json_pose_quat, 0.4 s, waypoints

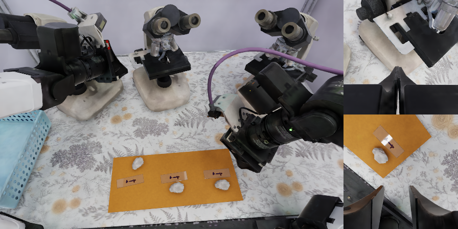R 154 -178 133, 27 28 -92, 76 -65 2, 39. L 416 117 199, 80 -48 -36, -39 -87 29, 0. Camera -47 -2 571, 61 -2 -79, -5 -100 -1
{"right": {"position": [0.154, -0.178, 0.133], "rotation": [0.071, -0.889, -0.412, -0.184], "gripper": 0.039}, "left": {"position": [0.416, 0.117, 0.199], "rotation": [0.235, 0.819, -0.091, 0.515], "gripper": 0.000}}

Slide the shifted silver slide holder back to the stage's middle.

{"right": {"position": [0.152, -0.206, 0.124], "rotation": [0.058, -0.919, -0.349, -0.172]}, "left": {"position": [0.443, 0.126, 0.187], "rotation": [0.202, 0.815, -0.085, 0.536]}}
